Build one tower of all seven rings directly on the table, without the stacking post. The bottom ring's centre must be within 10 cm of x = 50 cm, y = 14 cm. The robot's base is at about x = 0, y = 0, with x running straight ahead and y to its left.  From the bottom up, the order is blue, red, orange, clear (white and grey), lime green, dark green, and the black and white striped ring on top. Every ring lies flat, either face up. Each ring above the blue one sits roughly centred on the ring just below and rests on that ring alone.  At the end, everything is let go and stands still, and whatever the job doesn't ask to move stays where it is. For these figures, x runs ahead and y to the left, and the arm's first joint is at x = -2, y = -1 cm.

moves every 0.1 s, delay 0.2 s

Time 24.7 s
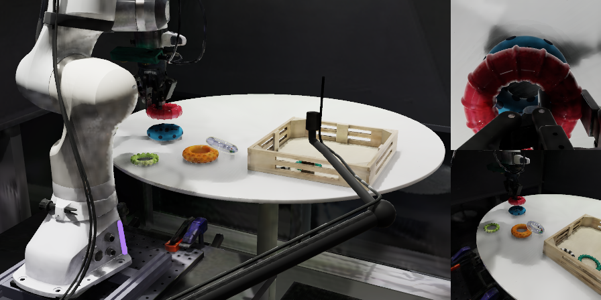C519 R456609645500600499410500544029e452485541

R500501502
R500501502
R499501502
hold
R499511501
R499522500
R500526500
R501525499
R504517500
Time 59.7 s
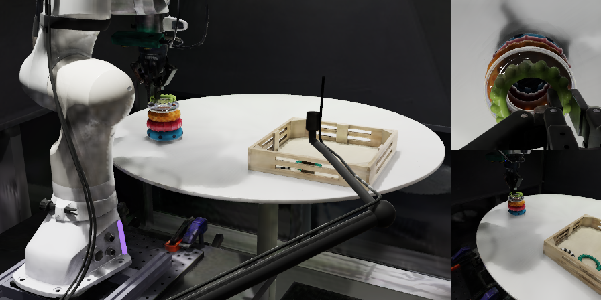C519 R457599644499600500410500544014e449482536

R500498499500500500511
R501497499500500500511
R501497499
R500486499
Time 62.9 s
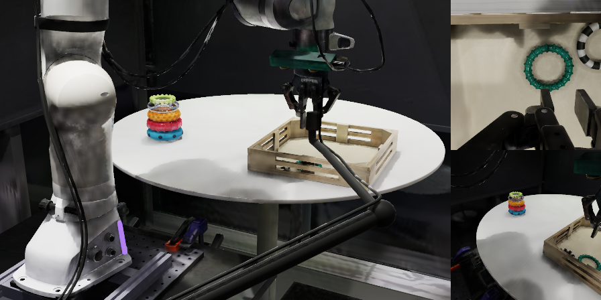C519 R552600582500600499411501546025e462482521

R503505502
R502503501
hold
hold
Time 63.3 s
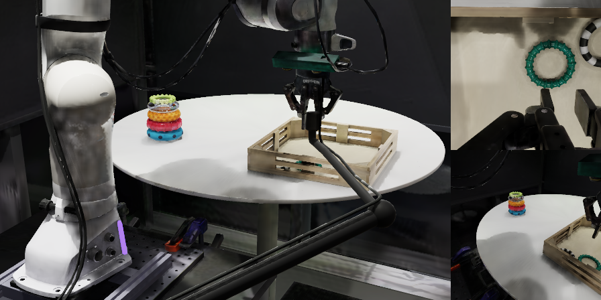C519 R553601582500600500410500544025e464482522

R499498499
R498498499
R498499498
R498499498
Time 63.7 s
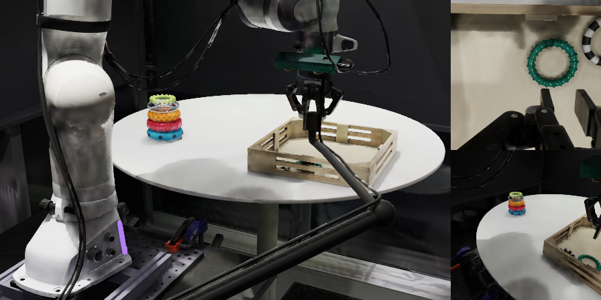C519 R554601583500600500410500544025e465482522

R498499498
R498499498
R498499498
R498499498
R505508492500500500511
R512518486500500500511
R513534485500500500508
R514548488
R511556495
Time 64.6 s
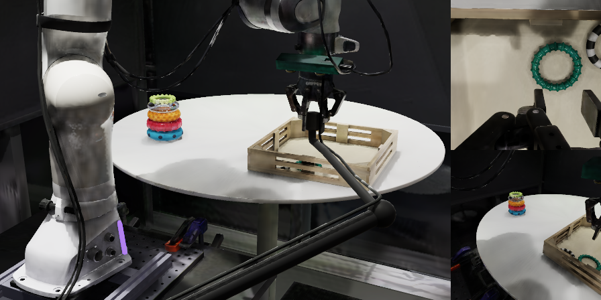C519 R555603579499600499410500544036e467483522

R507558500
R505547502
R505536503
R505521502
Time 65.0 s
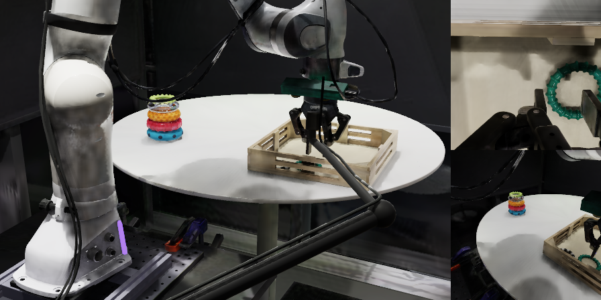C519 R556618577498600499410499543036e473486524

R505511502
R505506502
R505504502
R505504501
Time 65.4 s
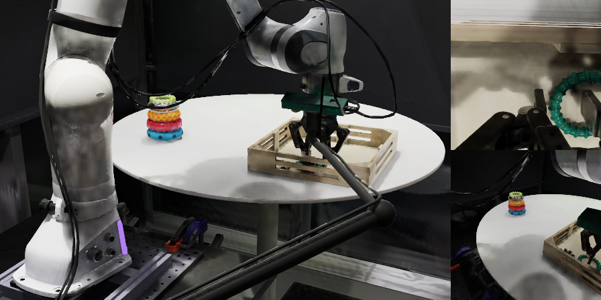C519 R556622578498600499410498543036e477488525

R503504501
R501504501
R499503501
R499502502
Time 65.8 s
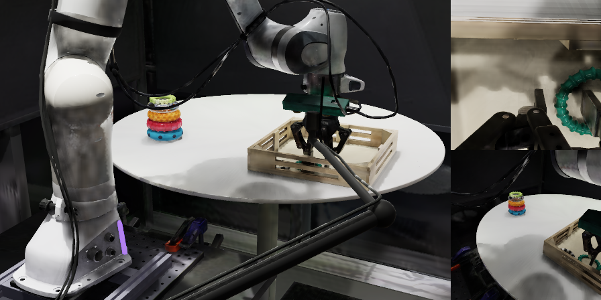C519 R558623578499600500410500543036e477488525

hold
hold
hold
hold
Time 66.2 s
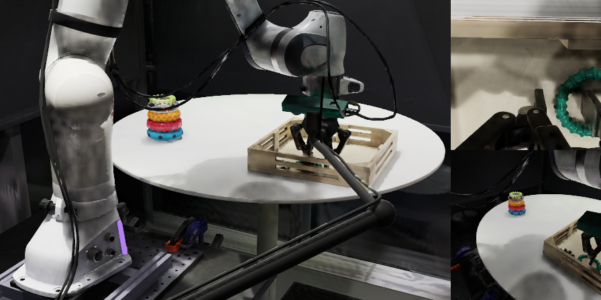C519 R558624578500600500410500544036e477489526

R500500499500500500464
R500500499500500500464
R500500500500500500467
R500499500500500500477
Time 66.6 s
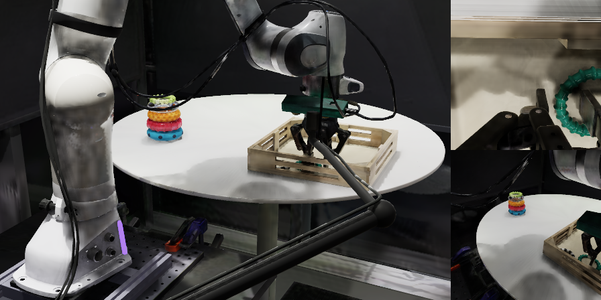C519 R558624578500600500410500544023e477489526

R500499500500500500486
R500498500500500500488
R500490500500500500488
R500482500500500500488
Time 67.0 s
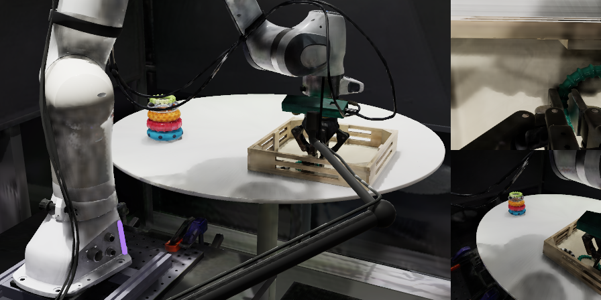C519 R558624578500600500410500544012e476488525

R500461500
R499442499
R489421503
R480407509
R458416523500500503490
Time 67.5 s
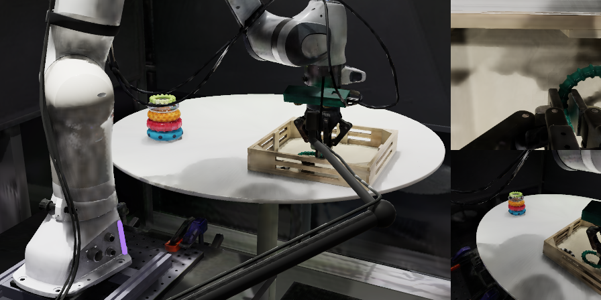C519 R560613578502600499410502544012e471485524

R439431535500500504490
R422458545500500504490
R412479549500500504490
R408493549500500504490
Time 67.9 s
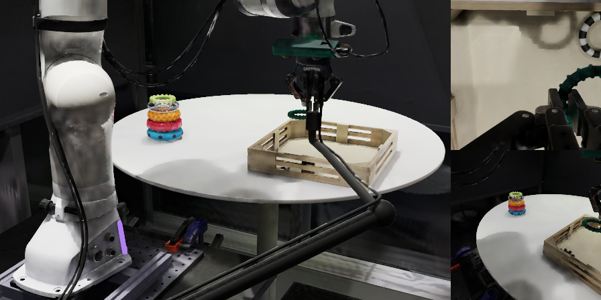C519 R549590588503600499410503544012e458480521

R408498547500500504490
R410498546500501503490
R412497546
R413496547
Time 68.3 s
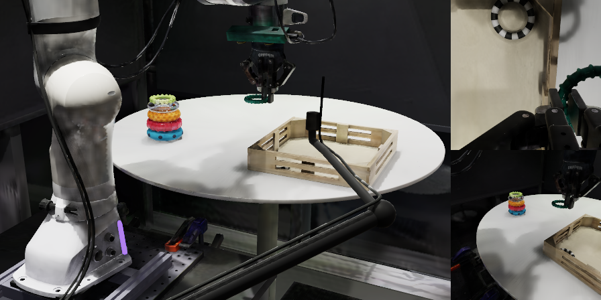C519 R523590605502600499410502543012e449479521

R413496547
R414496548
R415497548
R421497547500501503490
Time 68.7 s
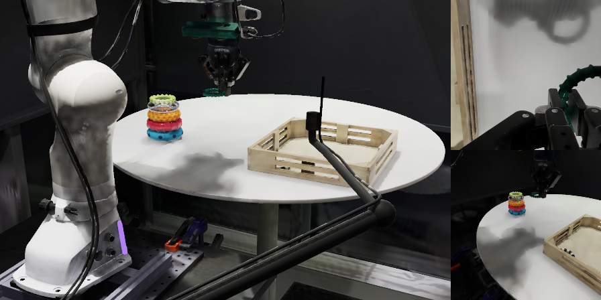C519 R497589621502600499410502543012e444478522

R428497547500501503490
R445498539500501504490
R459499531499500504490
R479499520498500503490
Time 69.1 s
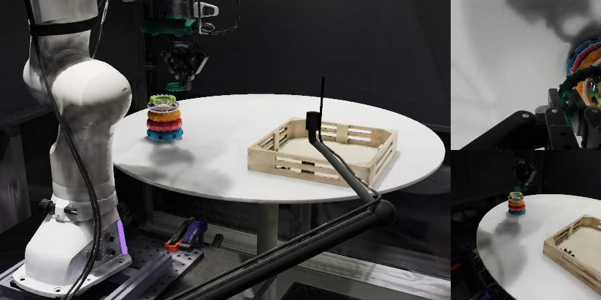C519 R474589633502600501410502544012e442479525

R491499512498500502490
R496499506498500502490
R497498503498500502490
R497497502
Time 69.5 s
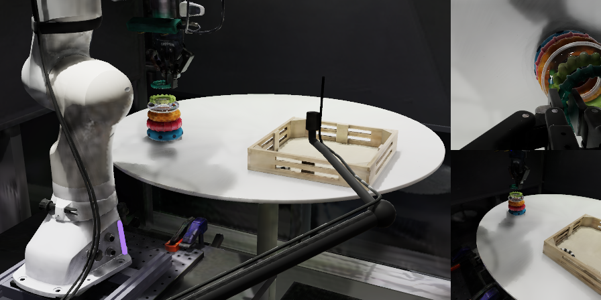C519 R469589638501600501410500544012e443479527

R497497502
R497497501
R498498501
hold
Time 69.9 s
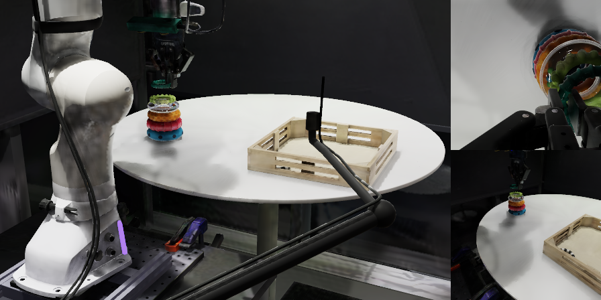C519 R469589638500600501410500544012e444479528

hold
hold
hold
hold
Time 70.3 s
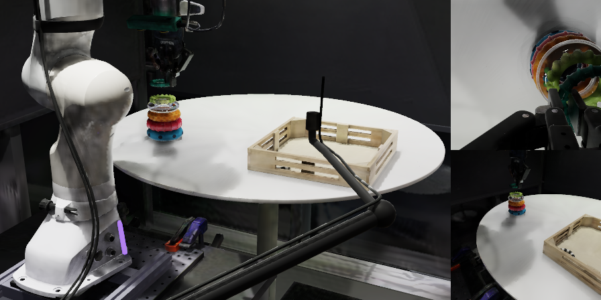C519 R468588639500600500410500544012e444480528

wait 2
R500510499
R501521499
R501525499
R502526500
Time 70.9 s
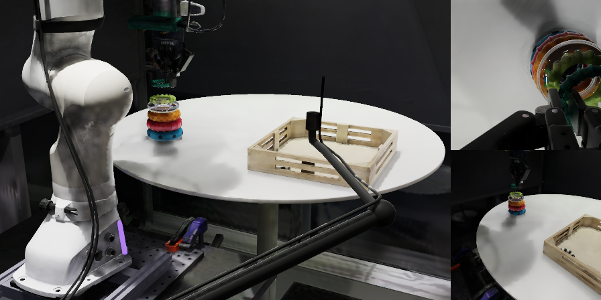C519 R468590638499600499410500544012e445480529

R502519502
R502512503
R502506503503500499490
R502504503503500498490
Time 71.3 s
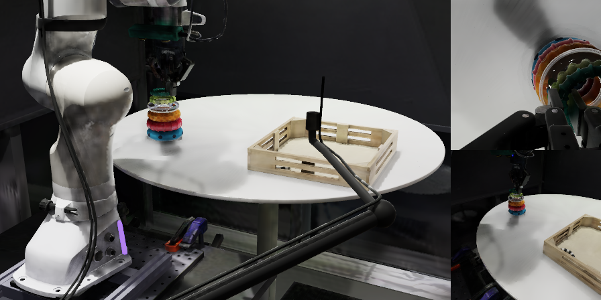C519 R468595638498600497410500544012e447481531

R502503502503500498490
R501503502503500498490
R501503501
R500502499
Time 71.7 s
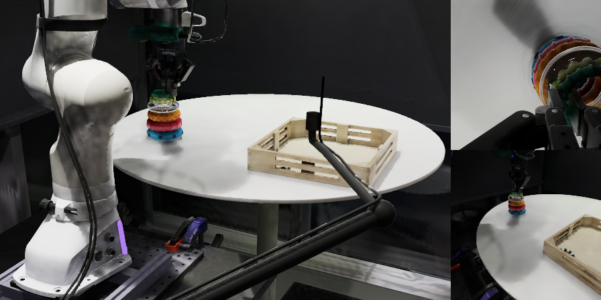C519 R469595638499600498410500544012e448481531

hold
hold
R500498499
R500498499
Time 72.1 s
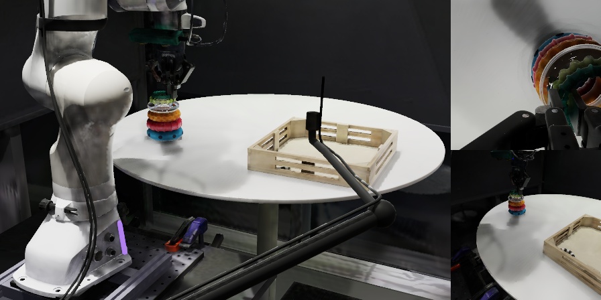C519 R469597639499600499410499544012e448481531

R500498499
R500498499500500500514
R499498499500500500508
R499498500500500500508
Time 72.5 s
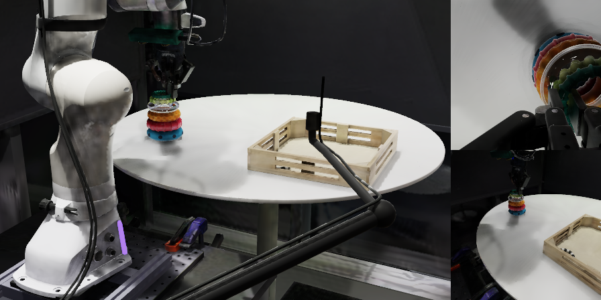C519 R469596638500600500410500544012e447480531

hold
R499488500
R499477500
R506469493
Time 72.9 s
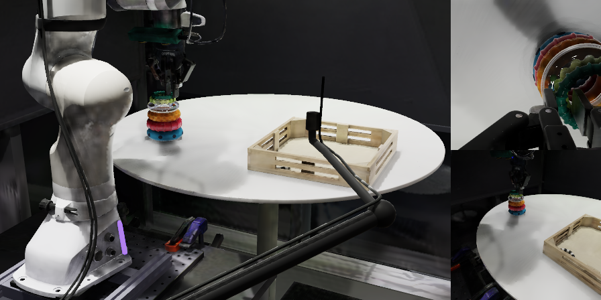C519 R469595638500600500410500544020e446480530

R513465485
R533476467498500503500
R552488452498499504500
R566503439498499504500
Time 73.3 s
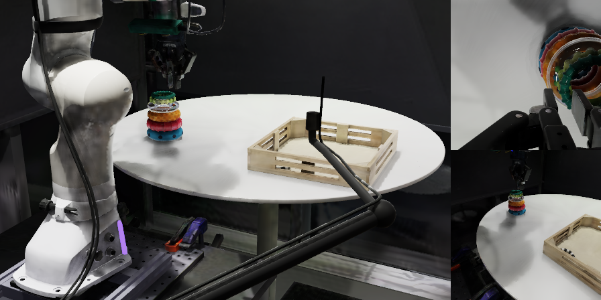C519 R473587636503600501411502545020e443479526

R570512432498498504500
R569516432499498504500
R567517435500497504500
R567517438501497503500
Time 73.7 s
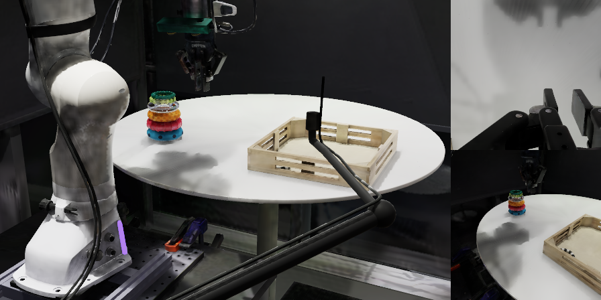C519 R495589617502600498411503546020e441478520

R568517440502497503500
R569517440502497502500
R571517440502497502500
R567522445501497502500
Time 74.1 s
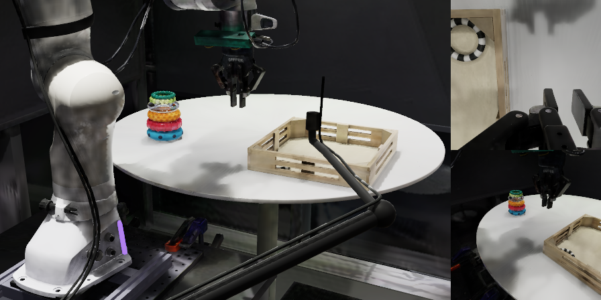C519 R517594598501600498412501547020e443478517

R564527451501496502500
R547532468500496502500
R532535482500496502500
R519526495500496502500
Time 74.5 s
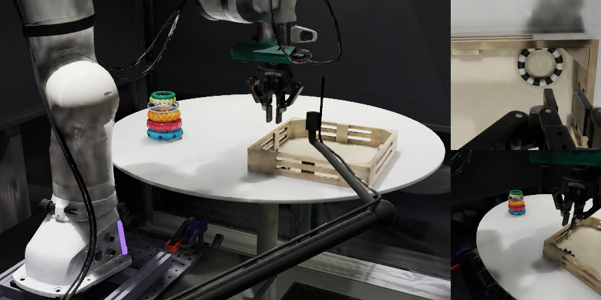C519 R535599580501600499412501547020e449478517

R511517502500496501500
R509509503500496501500
R508504503500497501500
R508503503500497501500
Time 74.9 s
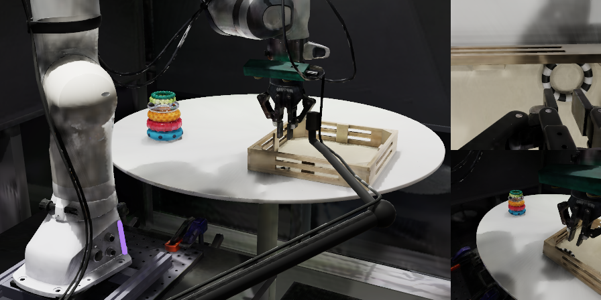C519 R538605578500600499411501546020e454479518

R508503503500497501500
R507503502
R505503501
R504503500
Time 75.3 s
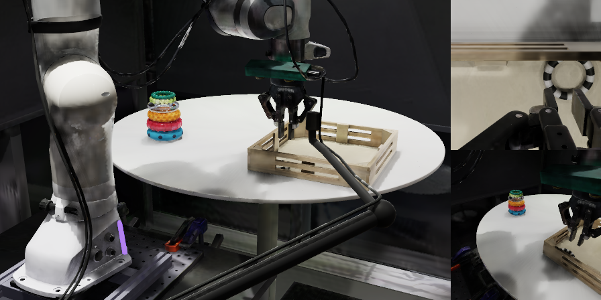C519 R539605579500600499411501545020e455479519

R502501499
hold
R499499499
R498498499
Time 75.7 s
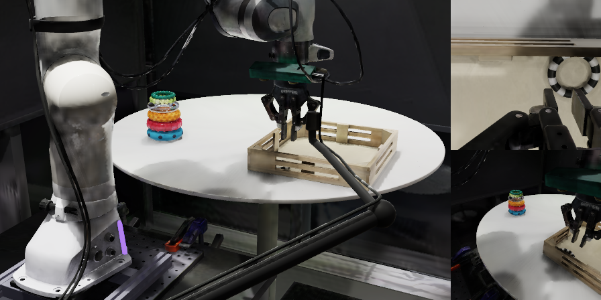C519 R541606579500600499410500544020e457480519

R497498498
R497499498
R497499498
R497499498
R497499498
R497498498
R498498499
R498508499500500500514
R498518499500500500514
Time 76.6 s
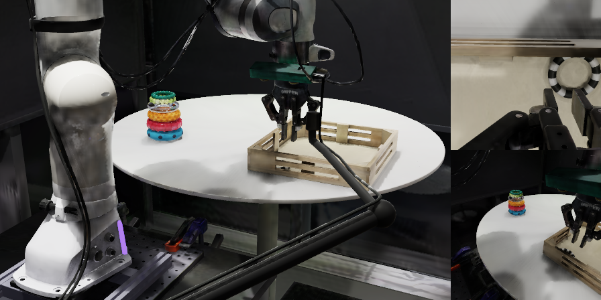C519 R540606579499600499410500544020e457480519

R499532500500500500511
R501542501
R503546503
R505545504
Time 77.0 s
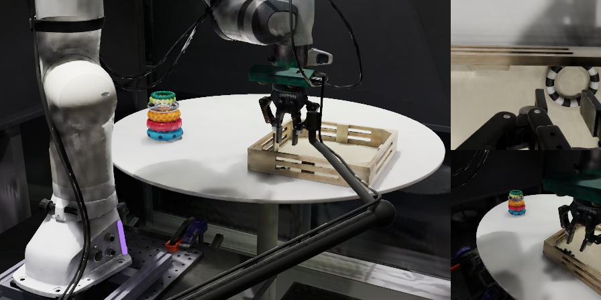C519 R539610578498600498410499543034e459480520

R505536505502502498500
R506528505502503498500
R505518505502503498500
R505511505502503498500
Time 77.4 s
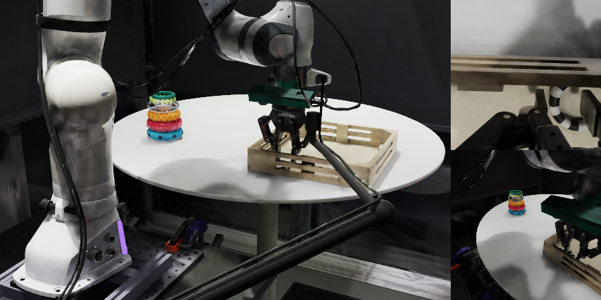C519 R539621578497600498409499542034e464482523

R505507504502503497500
R505506504502503497500
R504506504502503498500
R504506504501503498500
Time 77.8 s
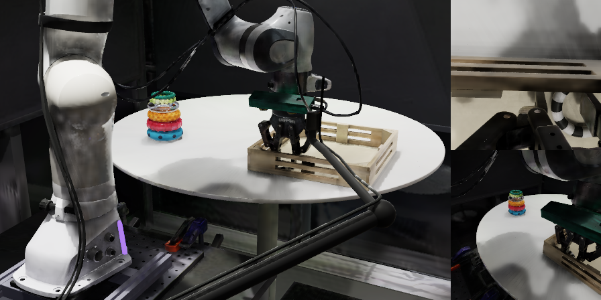C519 R539622578498600498409499542034e466483523

R503506503
R502505502
R501503501
hold
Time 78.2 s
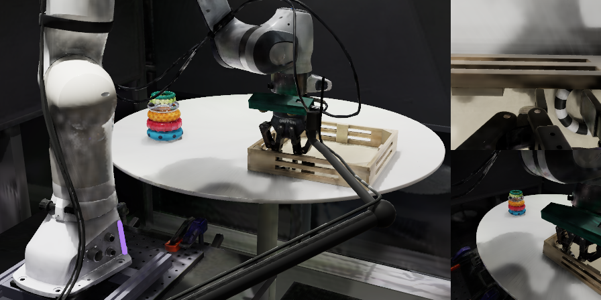C519 R540623579499600499410500544034e467483524

hold
hold
R500499500500500500466
R500500500500500500466
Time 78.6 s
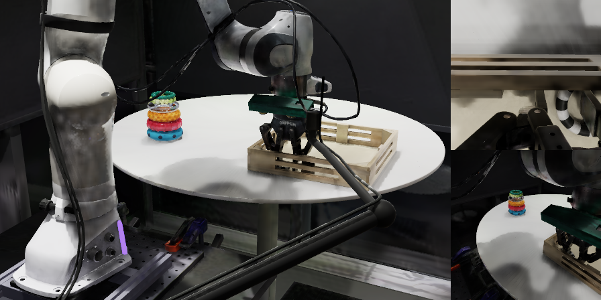C519 R540624579499600499410500545034e467484524

R500499500500500500469
R499499500500499500478
R499499500500499500487
R499498500500499500489
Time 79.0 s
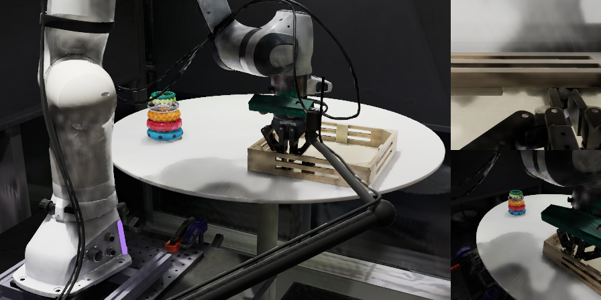C519 R540624579500600499411500545011e467484524

R500491502500499500489
R500483503500499500489
R501462504
R500442504
R493418507
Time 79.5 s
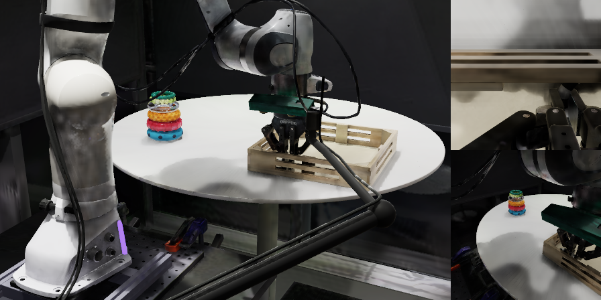C519 R541622579501600500411501545011e465483523

R486403510
R466409524
R448421535501498503490
R430450549501498503490
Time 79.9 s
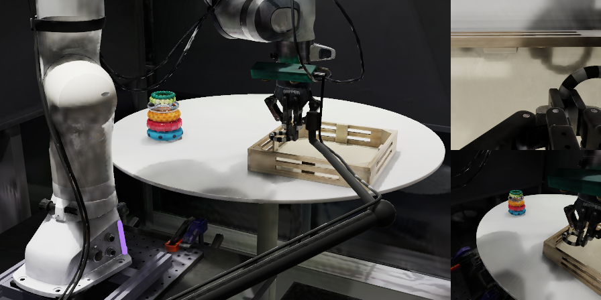C519 R541599581502600499411503545011e454479519

R419472557501500503490
R414489561500501503490
R413498560500501504490
R414500559500501504490
